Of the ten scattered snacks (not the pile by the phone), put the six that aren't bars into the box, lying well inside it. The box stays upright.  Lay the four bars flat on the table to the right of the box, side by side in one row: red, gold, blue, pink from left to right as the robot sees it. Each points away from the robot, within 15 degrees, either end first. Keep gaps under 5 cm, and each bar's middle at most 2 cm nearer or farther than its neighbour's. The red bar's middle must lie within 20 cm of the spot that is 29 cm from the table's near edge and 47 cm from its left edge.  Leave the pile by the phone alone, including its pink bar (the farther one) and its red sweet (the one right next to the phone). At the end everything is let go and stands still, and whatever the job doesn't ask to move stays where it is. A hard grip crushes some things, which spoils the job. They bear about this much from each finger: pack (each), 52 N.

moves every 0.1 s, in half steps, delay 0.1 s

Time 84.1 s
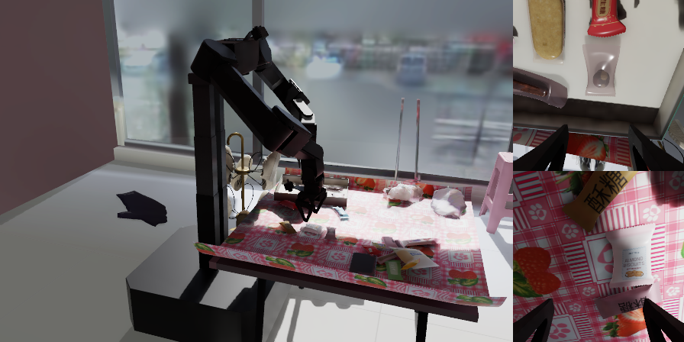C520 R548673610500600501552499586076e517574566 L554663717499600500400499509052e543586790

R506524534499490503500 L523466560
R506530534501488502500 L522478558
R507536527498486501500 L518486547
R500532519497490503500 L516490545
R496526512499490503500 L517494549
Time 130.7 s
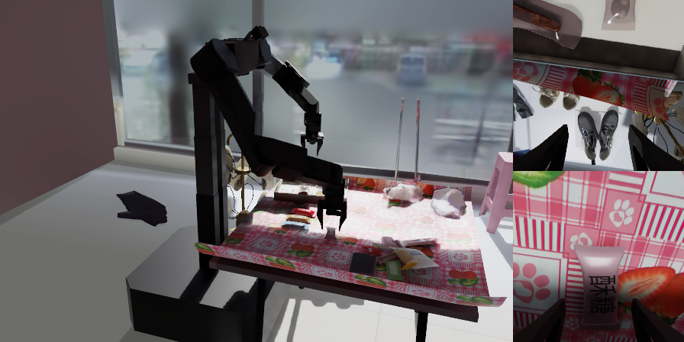C520 R566687609500600502598500480057e508602580 L562658740500600500400500509052e540568801

R501516496
R503512497
R503512497
R503510497
R502506495
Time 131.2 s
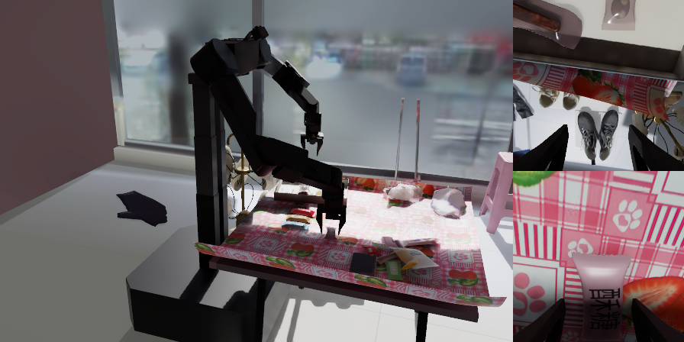C520 R565690609500600502598501480057e508603581 L562658740500600500400500509052e540568801

R503504497496500501495
R505502496498500501495
R506500498498498501492
R505500496498498501492
R503500497497498499492
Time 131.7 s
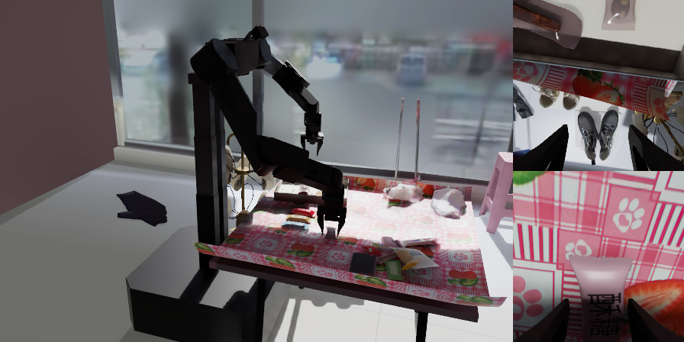C520 R566691609500600502598501480045e509603582 L562658740500600500400500509052e540568801

R501500496498498501492
R501498496498498501492
R501500496498500501492
R501500497498500501492
R499500498498500501492
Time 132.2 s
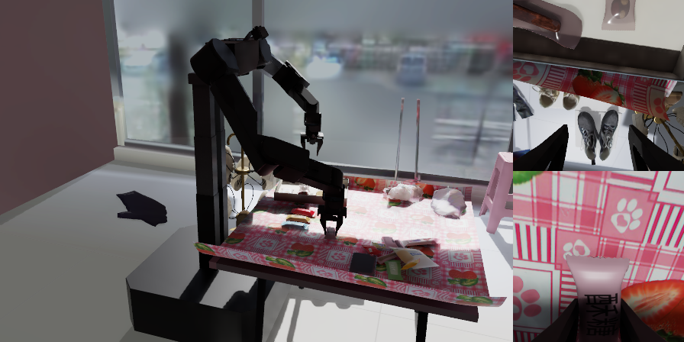C520 R566691609500600501598501480031e510602582 L562658740500600500400500509052e540568801

R500498500500500500492
R500498500500500500492
R499498498500500500495
R499500498500500500506
hold
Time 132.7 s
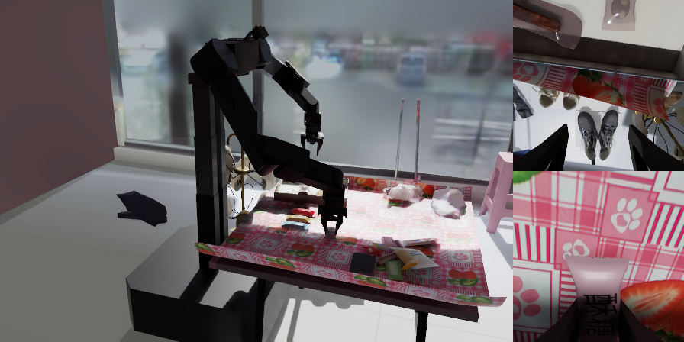C520 R566691609499600501598501481030e510602582 L562658740500600500400500509052e540568801

hold
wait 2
R500480500
R500462500
R499450509505494496500
R494446506504488494500
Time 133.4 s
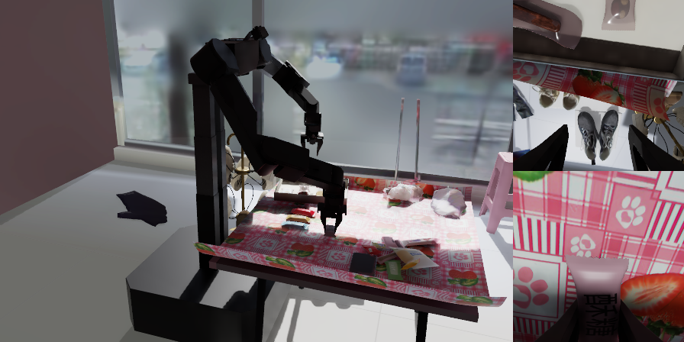C520 R565686609498600499599502483030e509602580 L562658740500600500400500509052e540568801

R480462505503476497500
R474474511503466497500
R471482508499462498500
R473482507501462497500
R478482503501462496500
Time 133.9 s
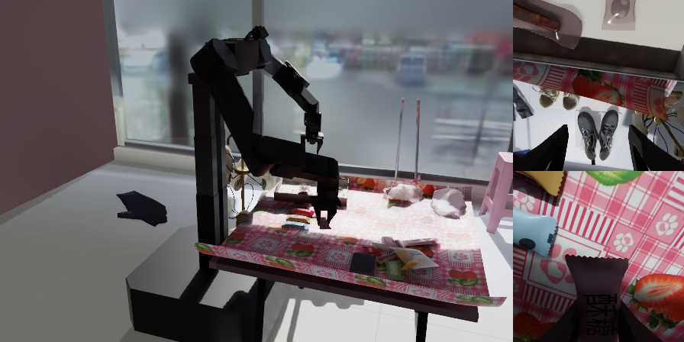C520 R557682611497600501599503511030e506599574 L562658740500600500400500509052e540568801

R480480503501462496500
R475484507501460497500
R475486507501460496500
R473486507501460496500
R470488506501462497500
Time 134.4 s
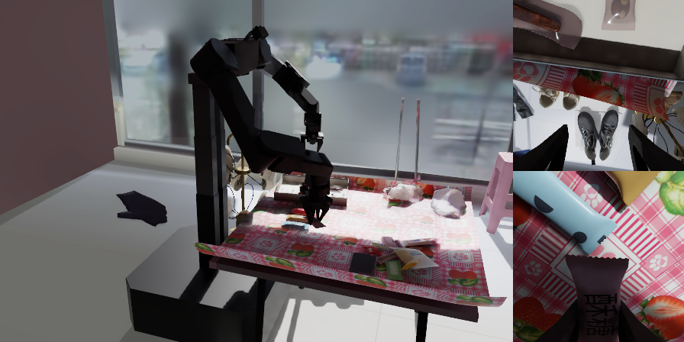C520 R549681611498600501590501544030e507592570 L562658739500600500400500509052e540568801

R472488505499462498500
R473488507499460498500e521460486
R472488510502460499500
R470490506501460497500
R468494505501462497500
